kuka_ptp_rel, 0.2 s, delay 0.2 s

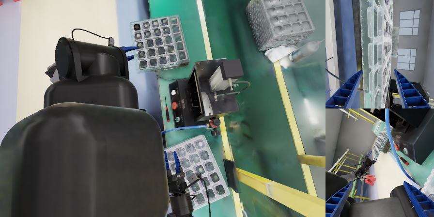R joints 6 -43 19 -98 59 -75 45, 166 -68 178, -7 98 -17, 44 -12 -89, 102. L joints 42 13 32 -57 -19 -68 -39, 47 514 86, 94 27 -22, 22 4 98, 66. Camera 142 3 923, 2 19 -98, 99 -12 0

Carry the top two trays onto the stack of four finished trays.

R: PTP_REL {A1 -1.56, A2 1.11, A3 1.10, A4 2.16, A5 -0.51, A6 -1.53, A7 0.06}
L: PTP_REL {A1 -2.28, A2 -0.79, A3 1.14, A4 2.45, A5 1.16, A6 -1.40, A7 1.43}
L: GRIP(60.9)
